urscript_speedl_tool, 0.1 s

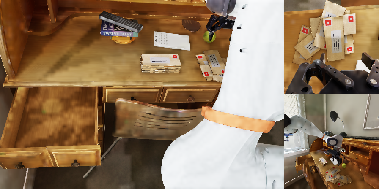R 398 593 829, -2 100 -8, -100 -2 -3, 87. Camera 713, 9 76 64, 99 -11 0

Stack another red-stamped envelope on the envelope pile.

speedl(in_tool([-0.011, -0.019, -0.006, 0.01, 0.00, -0.18]), a=5)
rq_move(1)
